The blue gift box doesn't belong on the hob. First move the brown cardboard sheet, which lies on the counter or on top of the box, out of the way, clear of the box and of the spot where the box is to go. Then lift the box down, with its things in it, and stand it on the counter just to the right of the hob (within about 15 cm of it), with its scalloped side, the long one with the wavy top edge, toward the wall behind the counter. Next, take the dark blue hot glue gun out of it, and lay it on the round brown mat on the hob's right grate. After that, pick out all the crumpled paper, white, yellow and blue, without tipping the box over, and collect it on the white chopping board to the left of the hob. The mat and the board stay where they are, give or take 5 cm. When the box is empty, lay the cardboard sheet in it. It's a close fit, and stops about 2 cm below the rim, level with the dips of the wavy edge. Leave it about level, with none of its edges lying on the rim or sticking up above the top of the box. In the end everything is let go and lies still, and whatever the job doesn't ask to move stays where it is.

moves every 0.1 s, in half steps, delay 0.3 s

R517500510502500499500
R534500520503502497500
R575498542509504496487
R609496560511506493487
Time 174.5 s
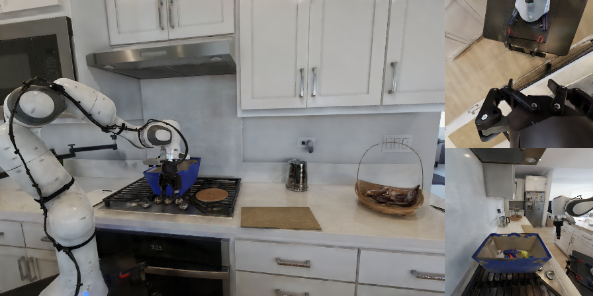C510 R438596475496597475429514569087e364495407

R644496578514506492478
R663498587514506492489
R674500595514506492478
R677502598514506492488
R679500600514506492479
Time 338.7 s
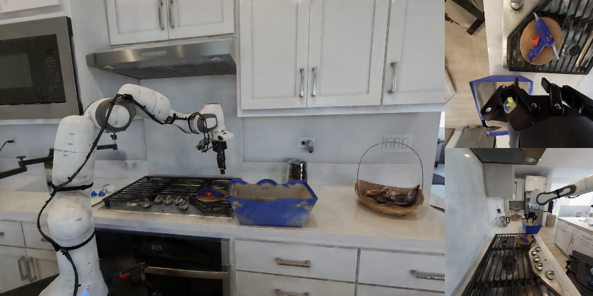C510 R506578518512599509514489598060e406503434

R663506445511528510500
R664506447513526509500
R652510456513524509500
R641516463513522509500
R608538480510516508500
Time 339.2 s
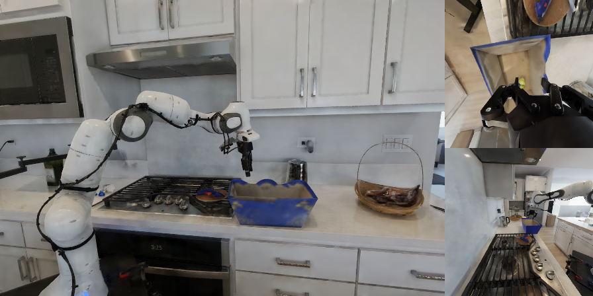C510 R534578503514599509531487594060e420511436

R585556492510512508500
R549564506508506508500
R524562512508502508500
R508540514508500506500
R502520514507498504500
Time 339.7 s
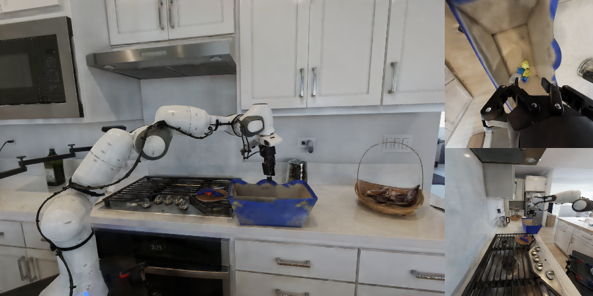C510 R556582494515598510543484589060e436525437

R500506515509498504500
R499502513509498504500
R499504513509498504500
R497504513509498504500
R498506509507498502500
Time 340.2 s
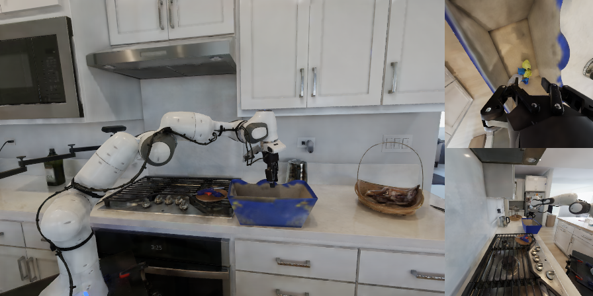C510 R559588494514599509544485589060e439530438

R502506506
R503504503
hold
hold
hold
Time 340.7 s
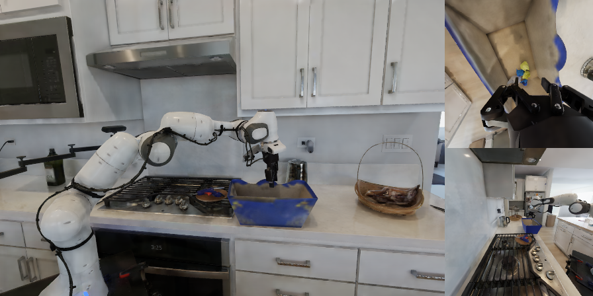C510 R558588495513598513545483588060e439530438

hold
hold
hold
hold
hold
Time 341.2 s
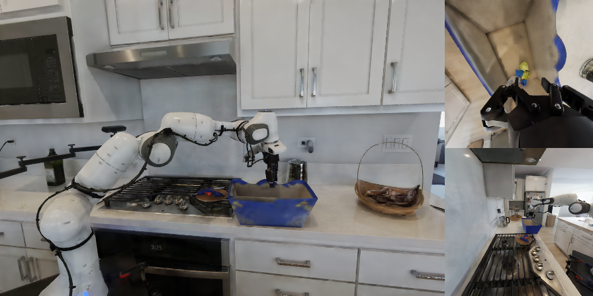C510 R559589495513598513544482588060e440531438

R501520502
R503540503
R506578509
R507608511
R505620511
R503618510
R502598506
R501580502
R502566499
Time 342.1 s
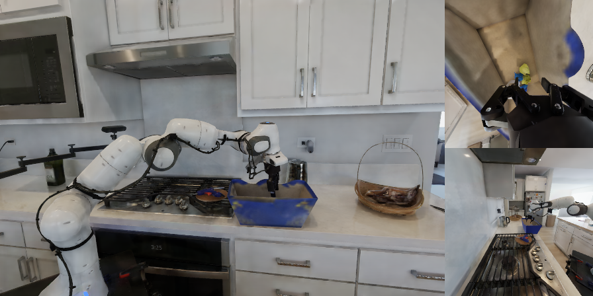C510 R561603498513598514543482588060e442535439

R502560499
R502556499
R502556499
R502550499
R504546499
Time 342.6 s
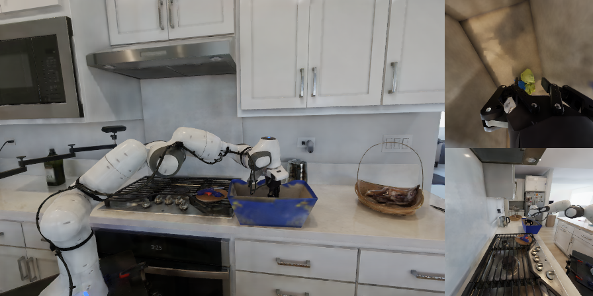C510 R562619500512598515544481588060e444540440

R501530498
R503516495
R503504495
R503498495
R501496496496500499460
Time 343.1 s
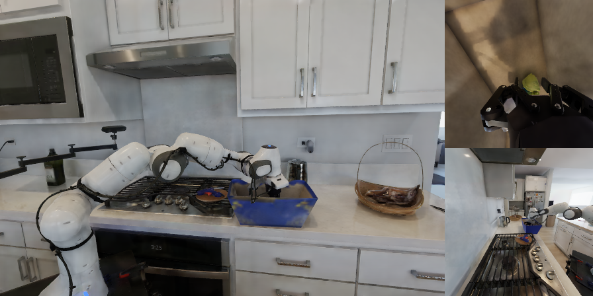C510 R562628501512598515544481588060e446544441

R500498494496500499460
R499500496496500499460
R499500496496502501460
R497500497498502501463
R498500499499502502469
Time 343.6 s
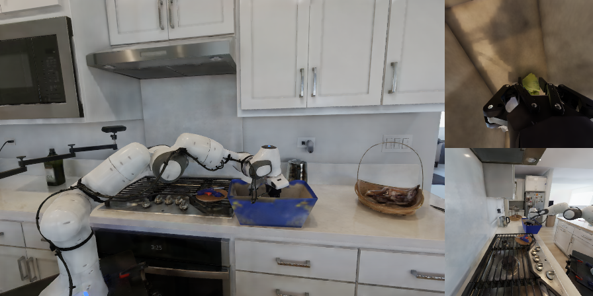C510 R563628500513598514543482589036e446545441

R496500499501502502469
R496500499501502502469
hold
hold
hold
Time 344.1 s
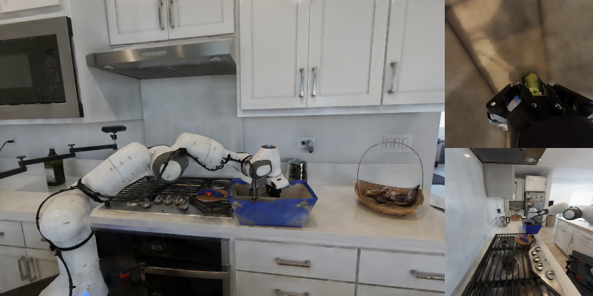C510 R563628500513598513543482588031e446545441

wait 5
R497478497
R494458493
R489424490
R486398487
R480360487
R478334485
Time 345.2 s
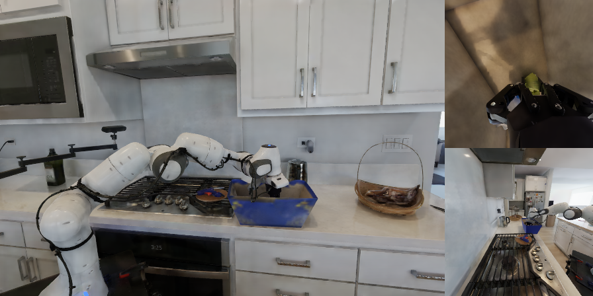C510 R563625500512598514544482588031e445542440

R476318486
R476312486
R469336492
R462362498
R439406510498494499490
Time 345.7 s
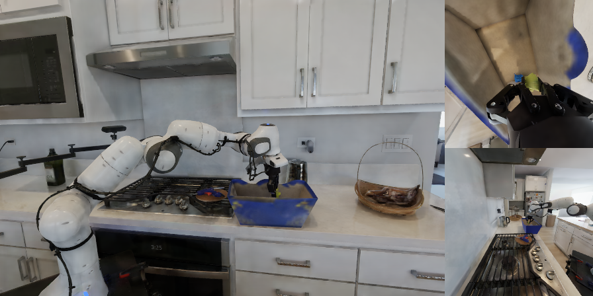C510 R560599498512598514544482588030e442534438

R414438520496488499490
R374474533493480498490
R337496541491476498490
R313508545492472494490
R298514541492470492490
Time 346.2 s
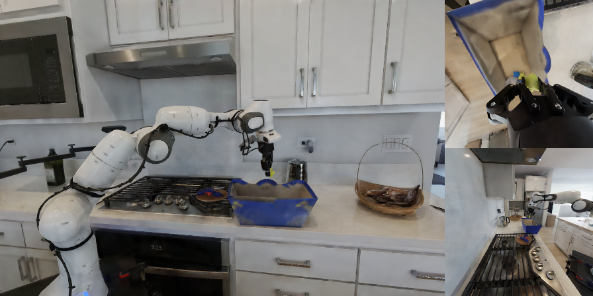C510 R551576500512598515541482589030e435525437

R293516531492470492490
R293518523492470492490
R298518520494470491490
R303520521495470489490
R307520522497466488490
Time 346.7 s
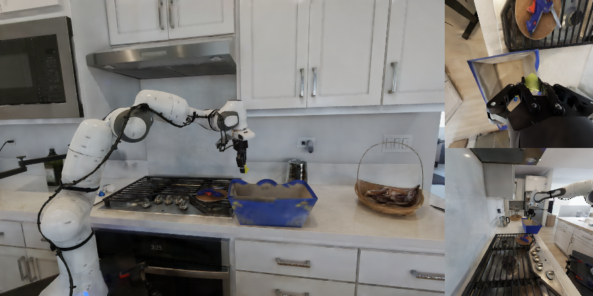C510 R520576513509599513526485595030e416508434

R308522523499462490490
R310524525501454489490
R313524526504448491490
R315526528506442492490
R315526528506440492490
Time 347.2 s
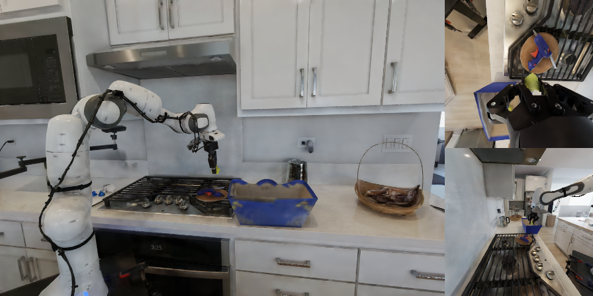C510 R484579522510599510506489599030e395498429

R317526529509440494490
R320526531509440494490
R322524532509440494490
R324524532509440494490
R323524534509438494490
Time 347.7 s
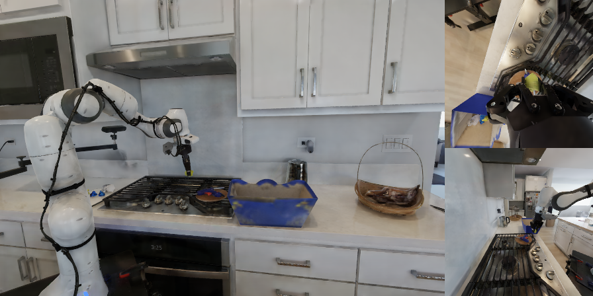C510 R448583531508599513471490595030e379494423

R325524533509438494490
R325522533509438494490
R324522532509438496490
R324520532511438495490
R324520532514438496490
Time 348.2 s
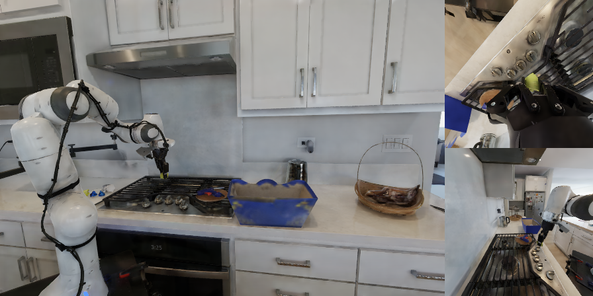C510 R413588539506598516437491577030e370494418

R326518529519438495490
R326518529524438496490
R325520527528436495490
R325520525528436495490
R322520524528436497490
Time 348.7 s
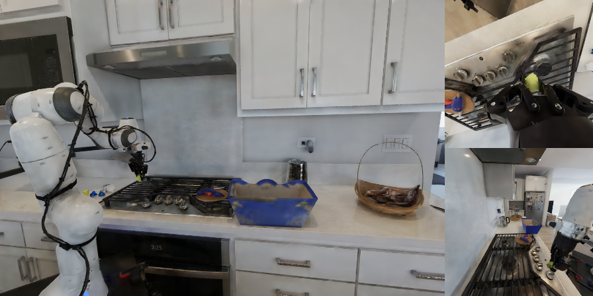C510 R378592545502598522412491547030e367494417

R322520524526436497490
R323520526526436497490
R321520526526436497490
R321522528528436495490
R320520531528434495490
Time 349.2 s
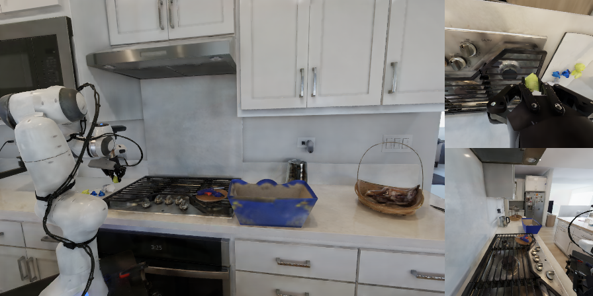C510 R342595548494593535401491508030e366494417

R322526540526432497490
R327534549526432497490
R356552565519452501490
R379572575510472506490e519560669
R412590583504488507490e505568662
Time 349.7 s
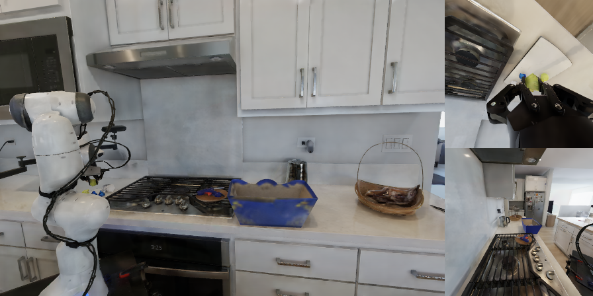C510 R308599550483588544406499466030e366496428

R432598588500494508490
R451594573500498508490
R461584558500498508490
R470568537502498506490
R477554525503498505490
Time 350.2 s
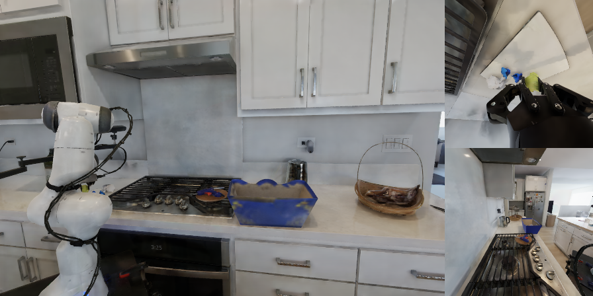C510 R291614561477586545413502452030e368504452

R484532517505500505490
R487514512505500505490
R490502509
R492496508
R494496508
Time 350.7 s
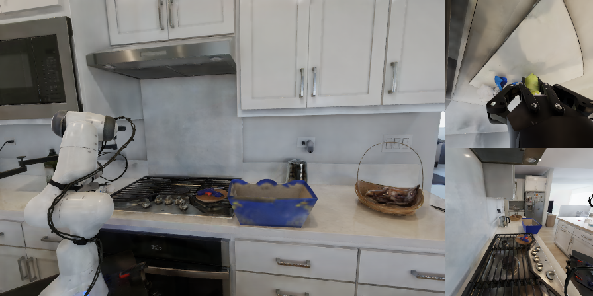C510 R288624564476586545413500452030e366511462

R494496508
R495498505
R495500503
hold
hold
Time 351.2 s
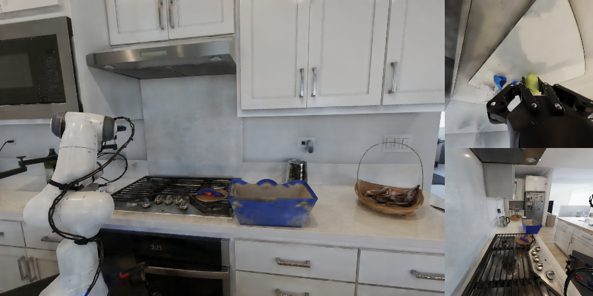C510 R288624565475585546412500452030e365511462

hold
hold
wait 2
R502500499500500500518
R502500499500500500518
R502500499500500500518
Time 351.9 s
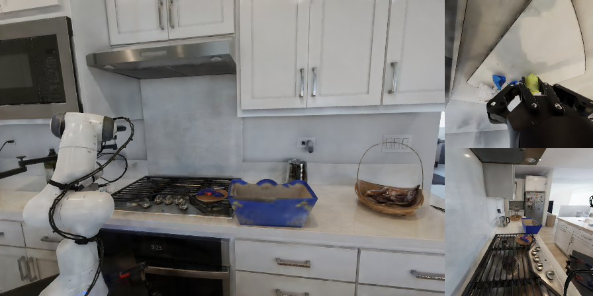C510 R287624566474585546413500451030e364512463

R502500499500500500511
hold
hold
hold
hold
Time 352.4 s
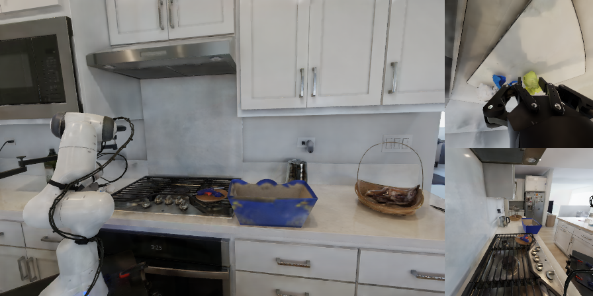C510 R287624566474585546413500451047e365511462

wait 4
R505480488
R511462480
R525426462
R541396444
R569396439495510497500
R593412438490522494500
R631444447484540496506
R654468458479554499506
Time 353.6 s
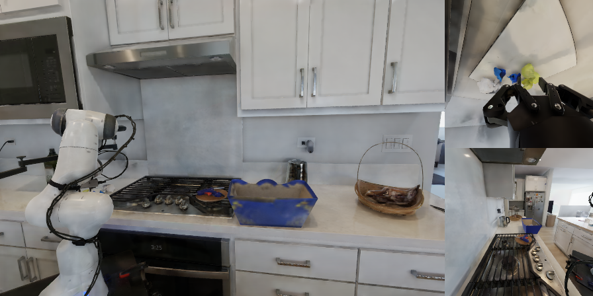C510 R288612564470583547412495453047e368507456

R675484467476566502509
R683488473472572505500
R683488473471578508508
R679486474471580510500
R677484472472582511508
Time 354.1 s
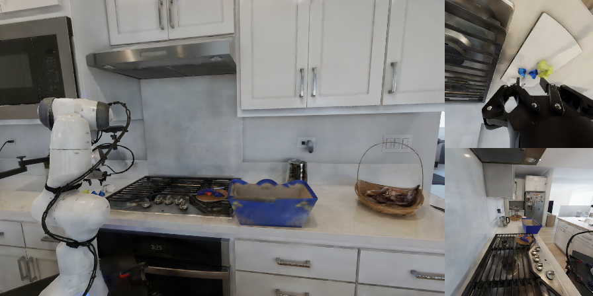C510 R310604562481586546403489480056e372499442

R673484473472582513500
R670482472471582514507
R666482471471582516500
R660478471471580516507
R654476472472580518505
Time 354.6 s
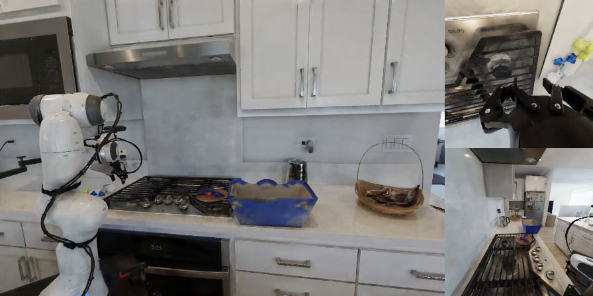C510 R345602562495592539407482532066e373496433

R649476469472580520508
R647476470472580520500
R649474467476580521505
R650474467482580519500
R652474464489580520500
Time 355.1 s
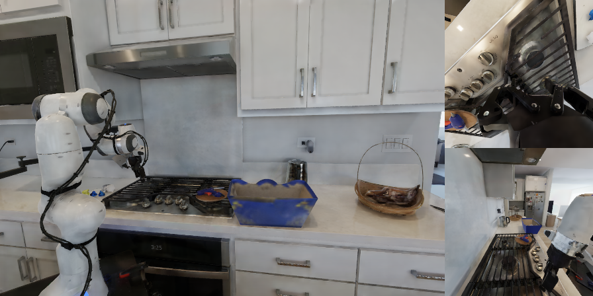C510 R378598559504597525438483576077e376495431

R655476459492580519500
R654474456494580518500
R653472452496580518500
R650470448496580518500
R650470448496578518500
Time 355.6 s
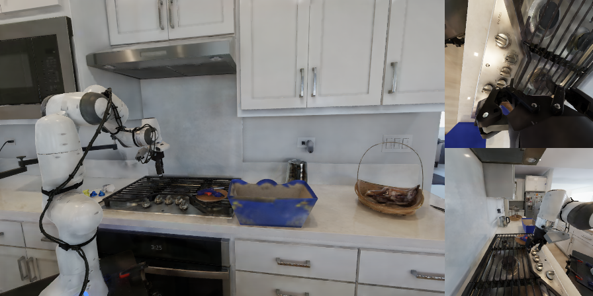C510 R413593553508598516485485598080e380495430

R649470446496578518500
R650470448498578517500
R652470450498578517500
R652470450498578515500
R654474449498578515500
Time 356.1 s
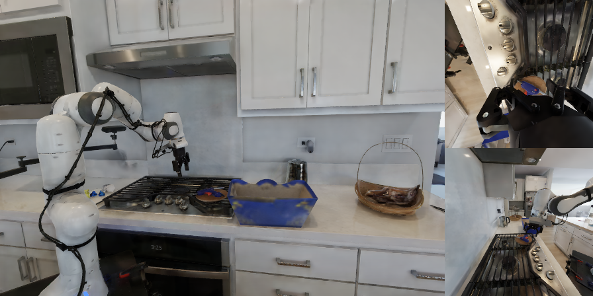C510 R450586541510599513541484590080e387496430

R656476447498578515500
R658482442496566507500
R660486440492556502500
R657490436490546494500
R654494433489540490500
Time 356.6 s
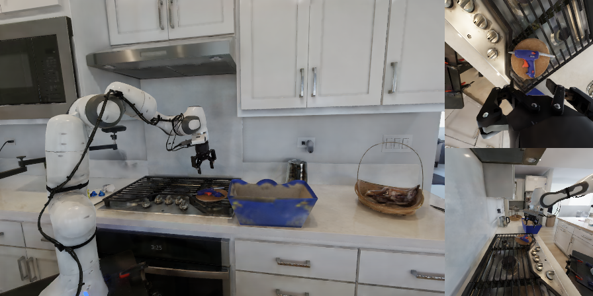C510 R479581530511599510577485562080e395498432

R653496429489536488500
R652498425489534488500
R656498424489534488500
R658500424489534488500
R658500425491534488500
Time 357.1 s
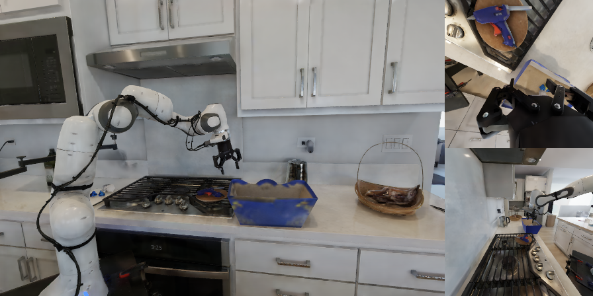C510 R512578514522598501591479537080e406503436

R658502425491534488500
R646506435491534490500
R636510442491532490500
R604532462492524494500
R579550477495516497500
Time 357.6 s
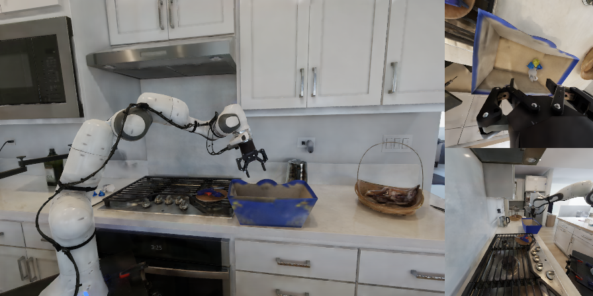C510 R543577496533594490594470518080e418511440

R544560495496510501500
R521558503
R509538510
R503518512
R499504511
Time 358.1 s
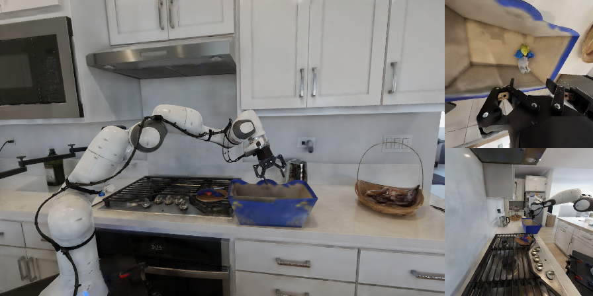C510 R560584487536592481593465506080e429521444

R498500509
R496500509
R496502507
R496504507
R496504507
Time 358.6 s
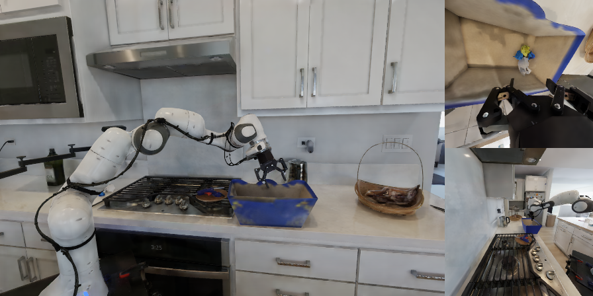C510 R561587487536591480593465506080e431524445

R494506508
R493504506
R493502506
R495500503
R494500502
hold
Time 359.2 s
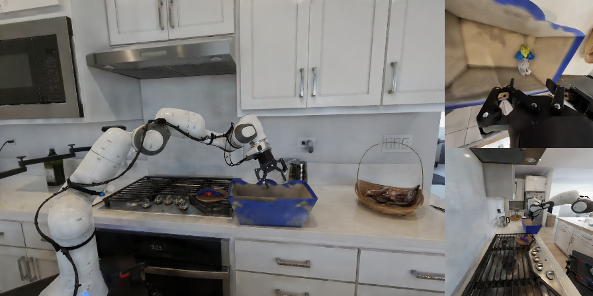C510 R561588488536591481593465506080e431524445

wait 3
R507518494
R512536489
R525570477
R537600470
R547614465
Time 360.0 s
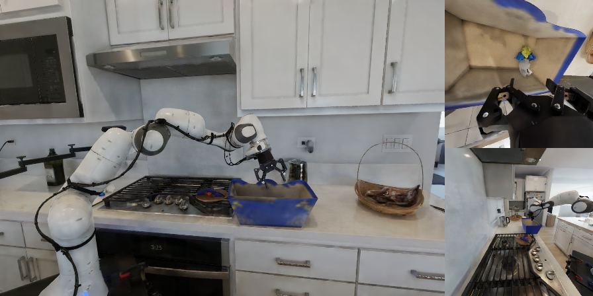C510 R561588488534592481594466506080e432525445

R548618463
R543604468
R539586475
R532568481
R529556486
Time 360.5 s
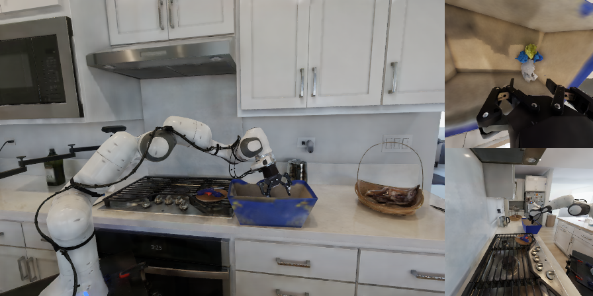C510 R567608482533592480594468505080e437531445

R530548490
R533546491
R533544491
R533542491503498495500
R530528494503498495500
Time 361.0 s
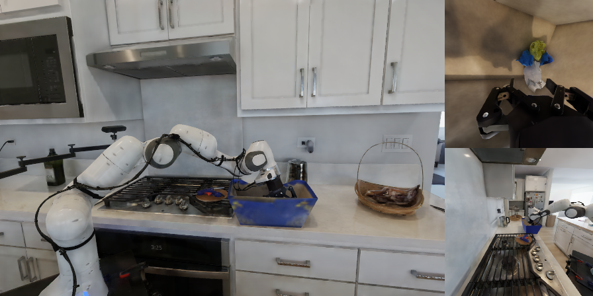C510 R570619480532592480595468505080e440537445

R524514498503496495500
R520502499503496495500
R517498502503496495500
R515498500503498495460
R513498501501498496460
